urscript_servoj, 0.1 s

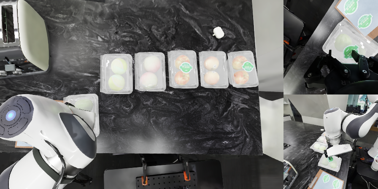R joints 23 14 15 -120 -5 127 95, 439 329 95, -10 -6 -99, 83 55 -12, 68. Camera 461 173 700, 12 -11 -99, -6 -99 11
servoj([0.3949, 0.2478, 0.2567, -2.0903, -0.0820, 2.2169, 1.6640])
rq_move(58)

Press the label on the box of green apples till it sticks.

servoj([0.3905, 0.2225, 0.2646, -2.0892, -0.0780, 2.1820, 1.6374])
rq_move(57)
